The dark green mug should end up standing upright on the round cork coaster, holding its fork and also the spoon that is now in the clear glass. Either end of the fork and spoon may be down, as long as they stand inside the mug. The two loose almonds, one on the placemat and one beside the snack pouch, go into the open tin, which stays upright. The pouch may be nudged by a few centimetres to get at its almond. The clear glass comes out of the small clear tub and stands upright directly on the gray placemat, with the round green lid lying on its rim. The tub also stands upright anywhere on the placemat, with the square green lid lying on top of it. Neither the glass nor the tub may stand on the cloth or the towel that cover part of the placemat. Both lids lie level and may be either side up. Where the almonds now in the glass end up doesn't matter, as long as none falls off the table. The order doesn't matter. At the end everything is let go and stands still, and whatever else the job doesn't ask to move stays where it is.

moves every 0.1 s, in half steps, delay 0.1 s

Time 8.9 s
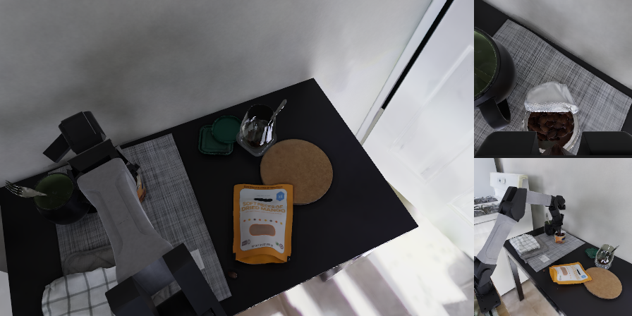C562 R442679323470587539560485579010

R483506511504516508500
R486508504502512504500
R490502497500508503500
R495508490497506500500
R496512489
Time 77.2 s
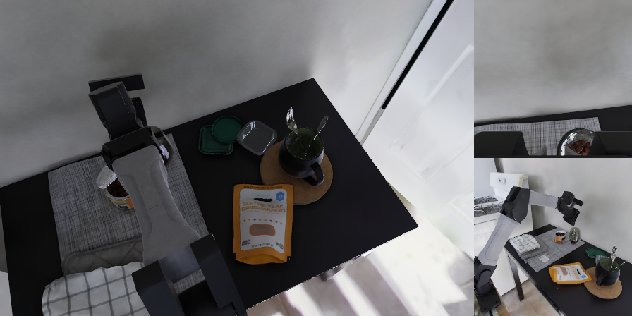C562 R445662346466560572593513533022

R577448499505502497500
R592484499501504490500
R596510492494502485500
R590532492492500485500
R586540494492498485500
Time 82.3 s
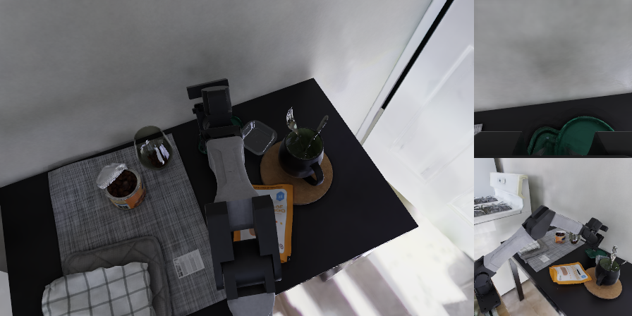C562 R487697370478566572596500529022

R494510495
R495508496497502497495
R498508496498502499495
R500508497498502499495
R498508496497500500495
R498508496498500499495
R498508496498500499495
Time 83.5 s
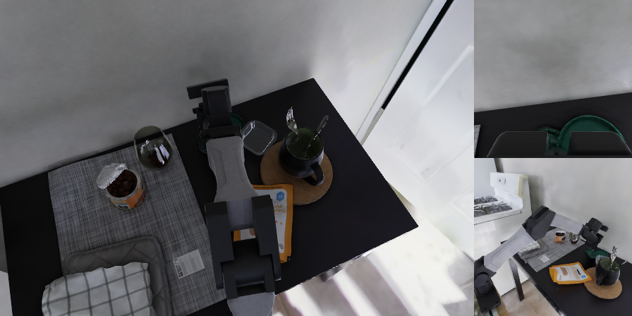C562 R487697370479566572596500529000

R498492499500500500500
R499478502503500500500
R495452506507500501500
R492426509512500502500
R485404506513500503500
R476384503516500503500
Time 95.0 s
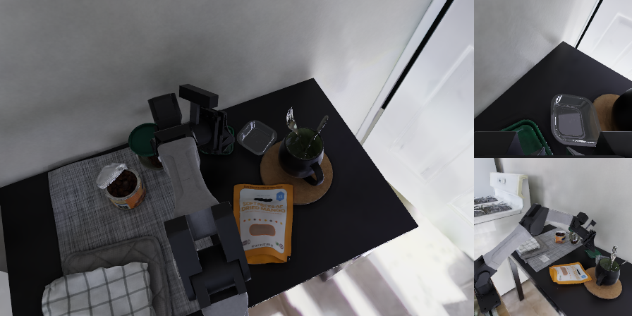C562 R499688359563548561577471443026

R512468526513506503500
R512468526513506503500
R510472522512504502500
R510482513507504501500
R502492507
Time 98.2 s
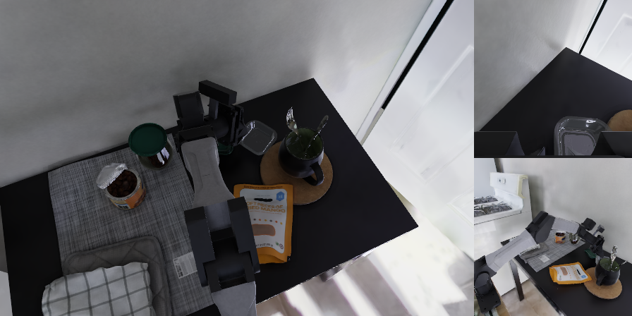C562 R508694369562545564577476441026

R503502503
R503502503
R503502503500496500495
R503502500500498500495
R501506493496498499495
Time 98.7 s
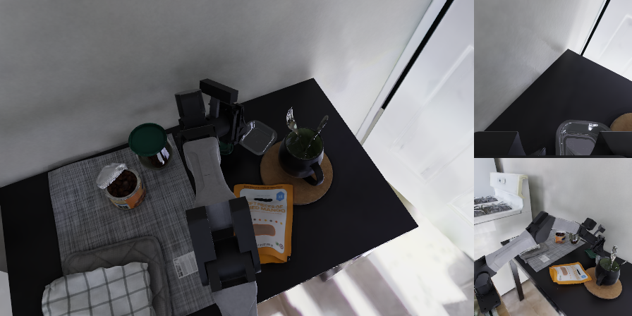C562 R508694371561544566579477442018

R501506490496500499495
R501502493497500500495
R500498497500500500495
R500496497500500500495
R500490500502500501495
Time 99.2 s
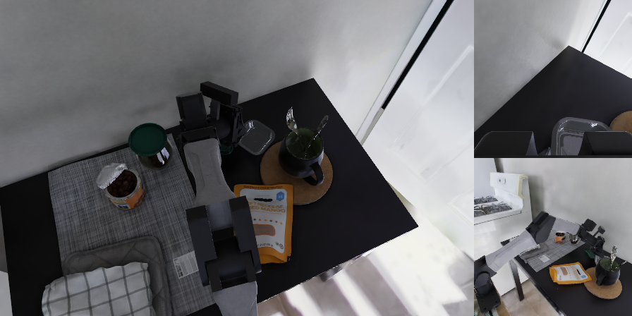C562 R508696370561546565579475443010

R499490502502500501495
R499490502502500501495
R499490502503500500495
R499490502502500501509
R499490502
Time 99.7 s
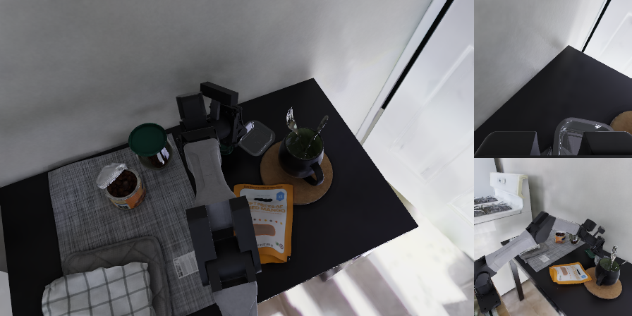C562 R509696370561546565579475443010

R499490502
R497490503
R499490502
R499490504
R499490504
R499492504
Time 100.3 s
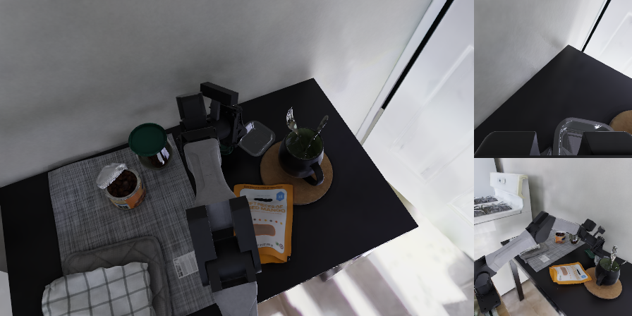C562 R509696369561546564579475444010

R499490504
R499490504
R499492504
R499492504
R499492504
R498474506507502501505
R498456509509500502500
R498424512514500502500
R497398513517502504500
R489404501516496503500
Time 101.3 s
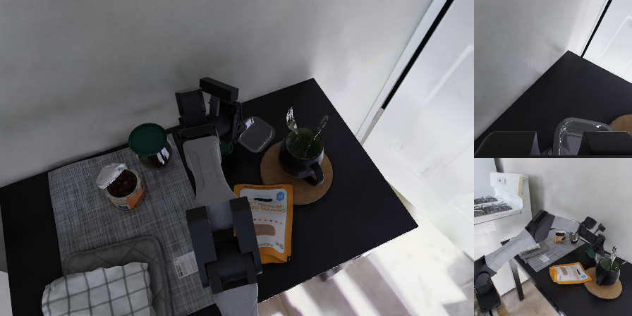C562 R508688371560544567579479443010

R479424490512492502500
R469460474504486498500
R466494463495482496500
R456522453488476492500
R445530448486470491500
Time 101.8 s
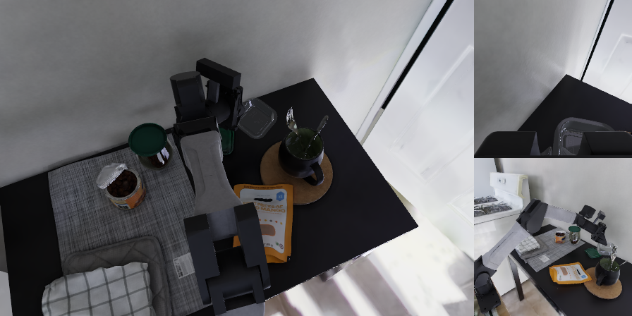C562 R506673368555539574583487445010

R438526443488466490500
R437514441489464491500
R435508437491462489500
R434506436491462489500
R432512432489460488500
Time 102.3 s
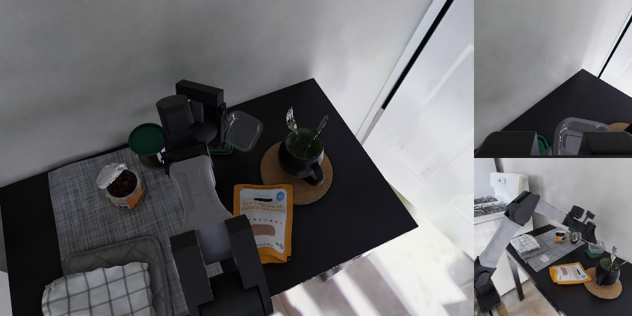C562 R495673357539540583592485464010

R430520431489458488500
R432526429491458489500
R432530429491458489500
R433534428489458488500
R432536429489458488500
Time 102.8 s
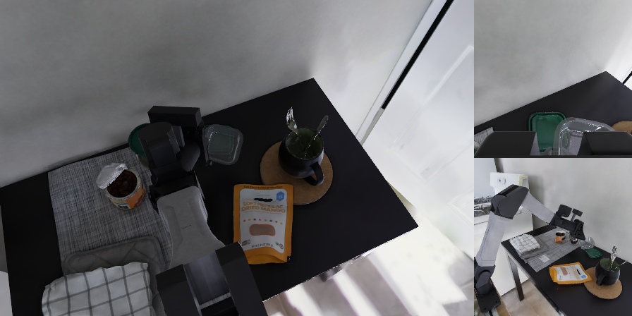C562 R483673345518540590598482488010

R433540428492458488500
R434542429493460489500
R436548427492460488500
R437550429492460488500
R440552428492460488500
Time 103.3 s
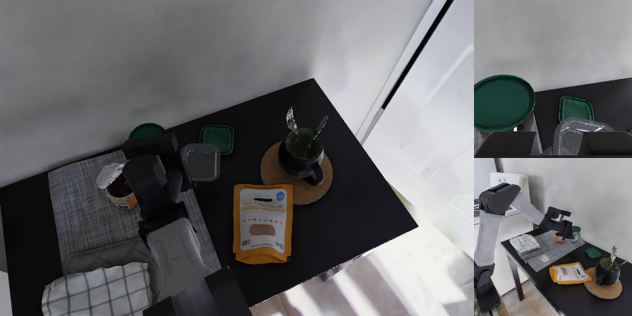C562 R471676333497542591597480512010

R440552428492460488500
R440550428493460489500
R439550427493460489500
R444554429493464489500
R454554437495468490500
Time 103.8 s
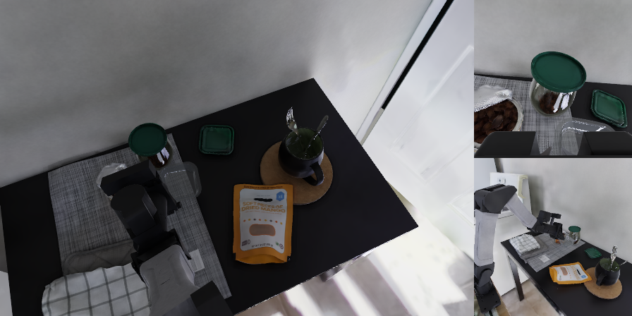C562 R461682322479543588592478533010

R466552448495474490500
R480556462495482490500
R489558473496488489500
R495564478493492489500
R499576476490494487500
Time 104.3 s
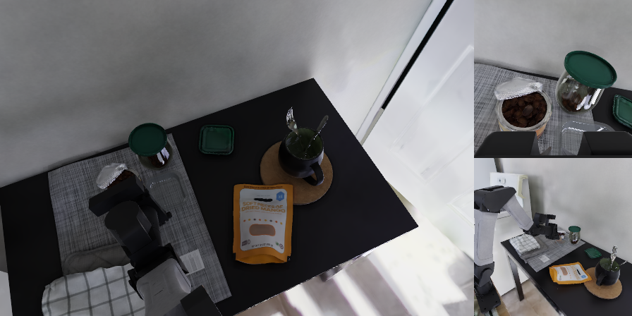C562 R455683317469541586588478543010

R502584473489494485500
R505582473489494485500
R505580473489494485500
R504580474490496487500
R505582475490496487500
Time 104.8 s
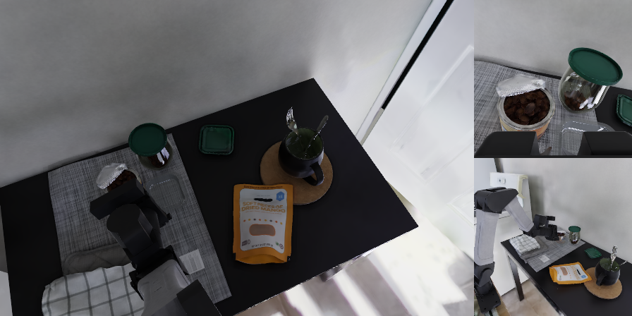C562 R454686317467540586587478543010

R506580474489496485500
R506574474489496485500
R505566475488496487500
R505564475489496488500
R505564475489496488500
R507564477490496487500
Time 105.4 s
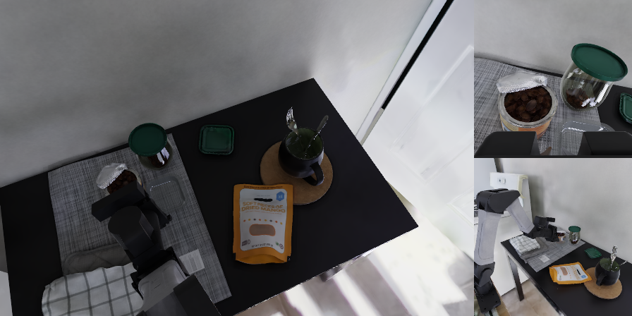C562 R454689317467541585587478544010

R507556477489498488517
R504532485494498492517
R501508496500500497511
hold
hold
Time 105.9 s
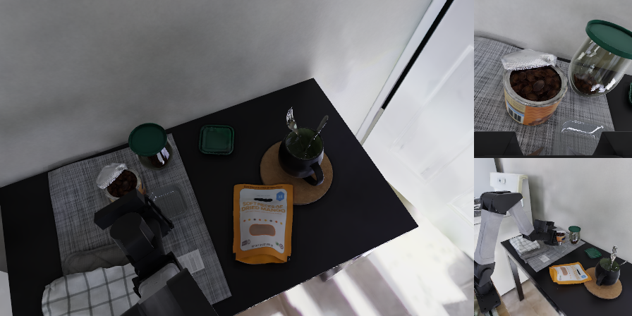C562 R455695314468546583585475547026

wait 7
R499484504503500503500
R496466507506500505500
R491432508511502509500
R485398508517502511500
R494380516516506516500
R508376528514512517500
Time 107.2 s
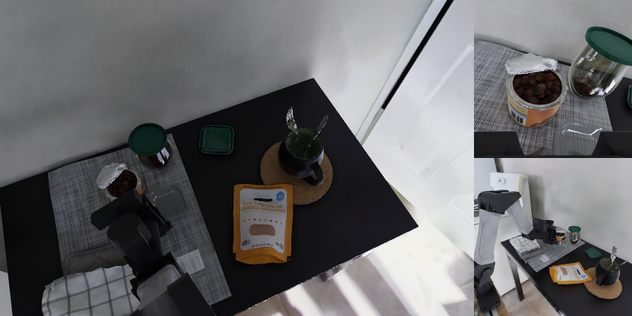C562 R453689313467543584585475547026

R531412544507518516500
R543438560501522517500
R556450576497526519500
R556454582499526520500
R551460580499522520500
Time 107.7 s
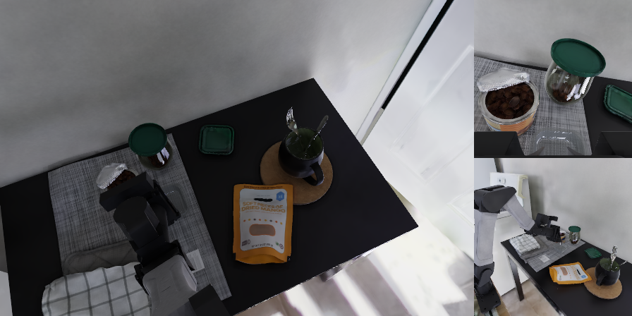C562 R463684320476546586591479536026

R549476575494520519500
R550490571491518516500
R551492570489518517500
R550488571491518516500
R549482575493520518500
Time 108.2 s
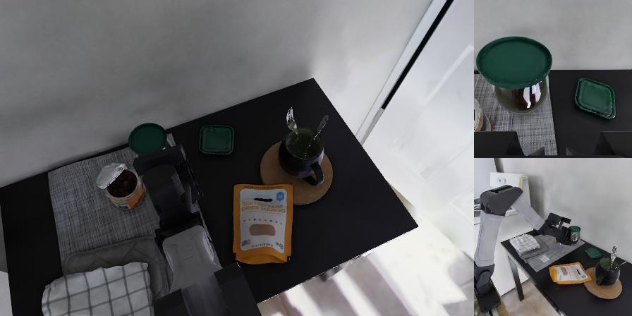C562 R474686330486552584596485525026

R550482574496520517500
R553486574494520516500
R554488572494520516500
R556488573494520516500
R534482555498514514500
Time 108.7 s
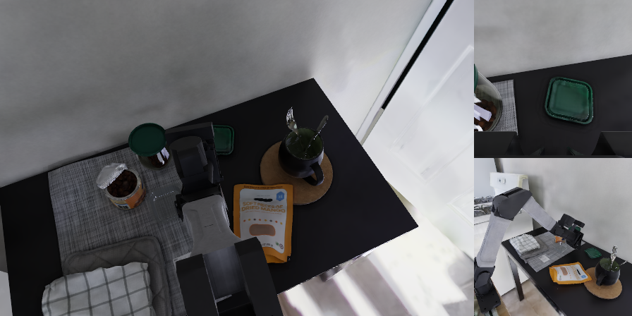C562 R487689342496560580599491511026

R531478553498512514500
R528480550498512514500
R531480553500512513500
R529480543501510511500
R523482538501510511500
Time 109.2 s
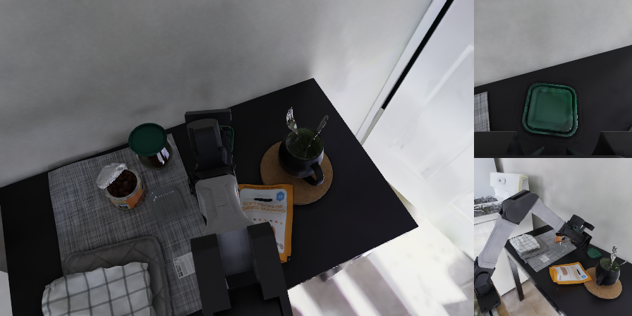C562 R494690349500563578600494504026

R519480537501508511500
R519480537502508510500
R521480534504508511500
R521480534502508510500
R521480531502508510500
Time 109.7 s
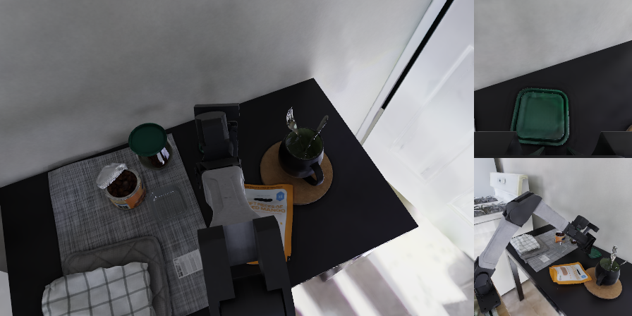C562 R496691351502565576600496501026

R520480532504508508500
R517478530504506508500
R512478526504504508500
R510478522504504508500
R509478521505504510500
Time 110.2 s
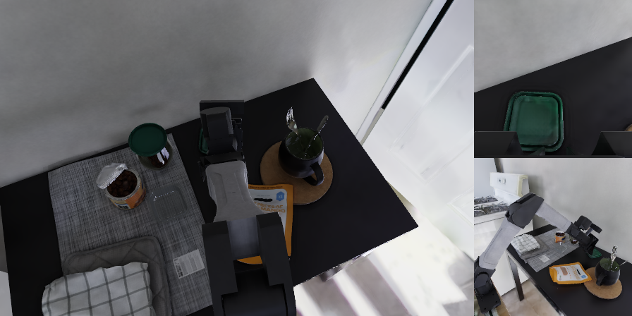C562 R498691353503566575600496499026

R509478521506504508500
R507478519505504507500
R507480516505502507500
R502486510
R499496504
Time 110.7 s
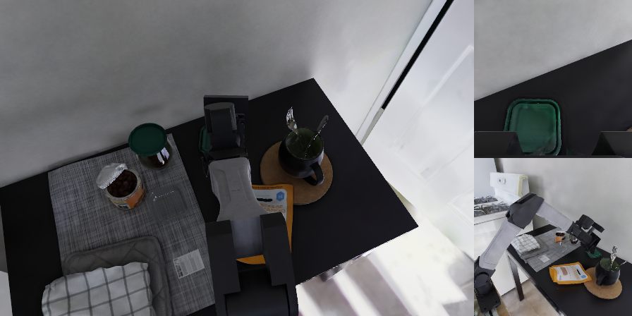C562 R499689355502565576600499498026

hold
hold
hold
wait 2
R502508513
R504516527
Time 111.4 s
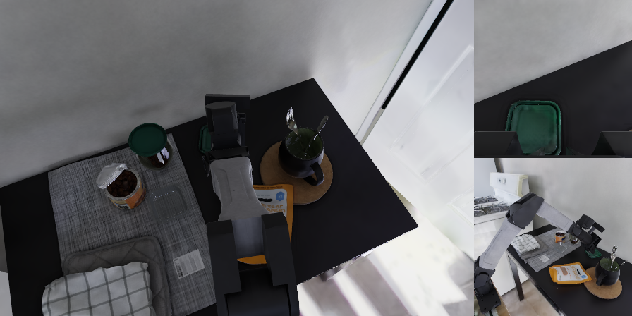C562 R499689357501564577600500498026

R504526535498502499500
R508532533
R510530529
R509522521
R508520512
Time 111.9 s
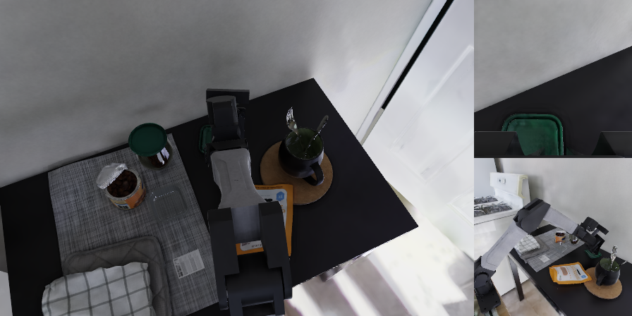C562 R499694364502564577600501497026

R506518508
R505522504
R505522504
R505516504
R505514504
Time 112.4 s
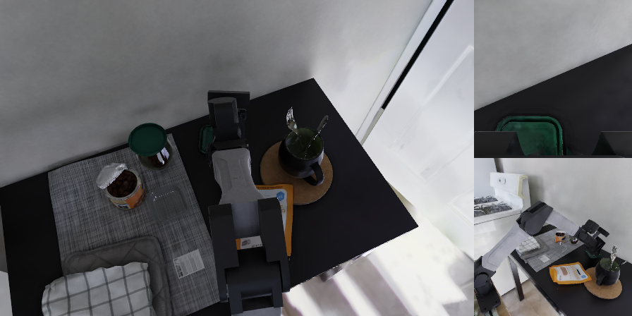C562 R499697365502565576600500497026

R505514504
R505510504
R506508500
R506508500
R506508500
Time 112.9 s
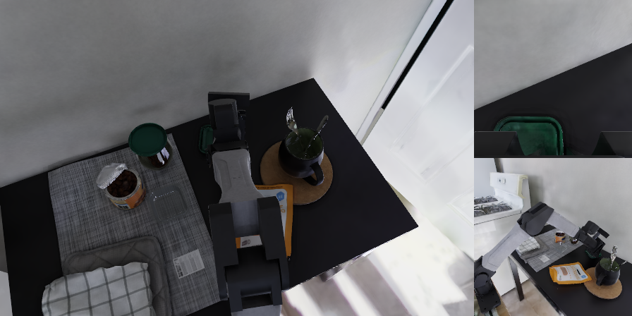C562 R499699365502564577600501497026

R506508500
R506508500
R504508498
R504508498
R503506497
R503506497
R503506497
R503506497
R503506497
R503506497
R503506497
R503506497498500499495
R503506497498500499495
R503506497498500499495
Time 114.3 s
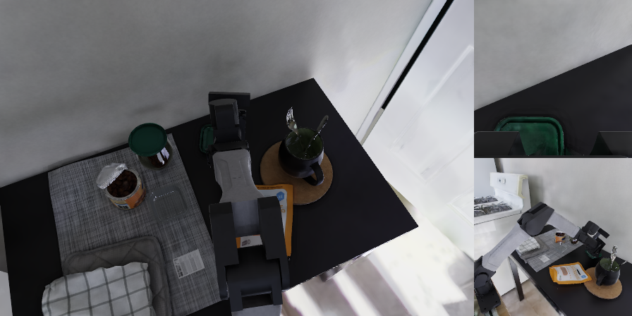C562 R499699366502564577600501497020

R501506496498500499495
R501506496498500499495
R500506497498500499495
R498506496498500499495
R498506496499500502495
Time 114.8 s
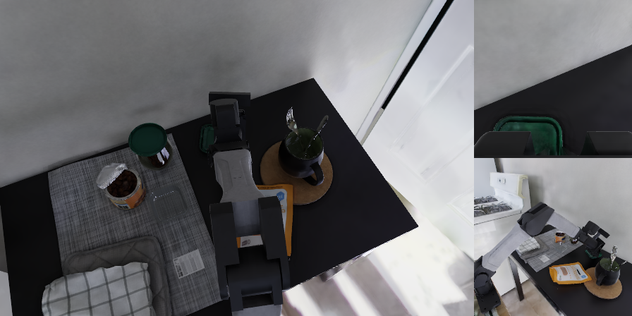C562 R500698366502564577600500497014

R498506496499500502495
R498506496497500500495
R498506496
R498506496
R498506496499500502509
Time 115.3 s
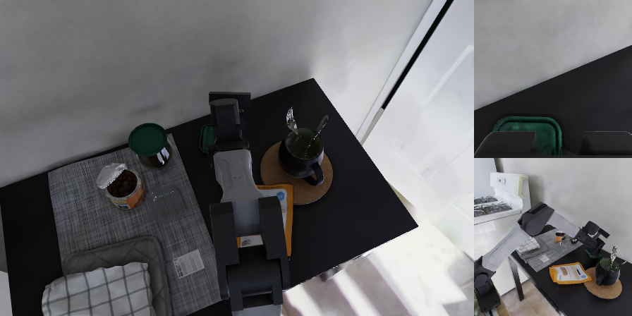C562 R500698366502564577600500497010

R498506496
R498506496
R498506496
R498506496
R498504496
R498506496
R498506496
R498506496
R498504496
R498504496
R500504497
R498506496
R500486500503500500505
R500468503506500500500
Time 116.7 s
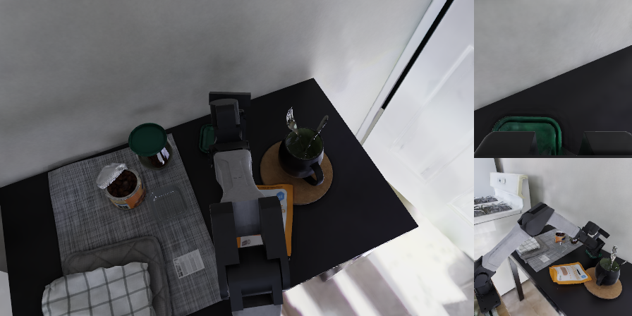C562 R500699366502563577600500497011

R498432506510500501500
R498396509514500502500
R492376494517498501500
R486354483521496502500
R485356496524496502500
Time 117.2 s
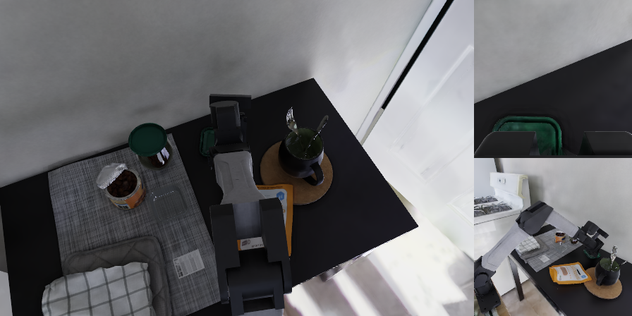C562 R500698362502566575600500497011

R489358519527498505500
R486360504527496505500
R484364476524494502500
R481358460524492502500
R479358488529492503500
